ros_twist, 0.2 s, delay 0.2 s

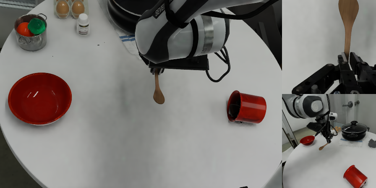R 590 -21 115, 6 2 -100, 6 100 2, 9. Camera 1 197 862, 55 -18 -81, -10 -98 15

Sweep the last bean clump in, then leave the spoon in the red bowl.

twist: {linear: {x: 0.007, y: 0.269, z: 0.001}, angular: {x: 0.01, y: -0.18, z: 0.01}}
gripper: {position: 0.000}
